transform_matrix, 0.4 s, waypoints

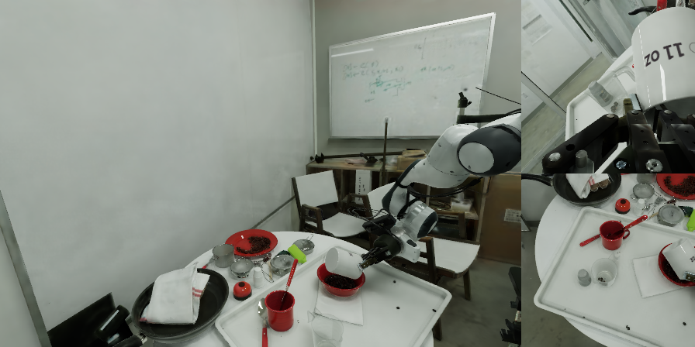R 551 -203 133, 41 90 -15, 69 -41 -59, 8. Camera 396 561 647, 55 -80 -24, -83 -55 -6
matrix: 0.595 0.692 0.408 0.551 -0.135 -0.414 0.900 -0.203 0.792 -0.591 -0.153 0.133; gripper: 0.008

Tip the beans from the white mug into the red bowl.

matrix: 0.708 0.705 0.031 0.413 0.292 -0.333 0.896 -0.186 0.643 -0.626 -0.442 0.135; gripper: 0.000
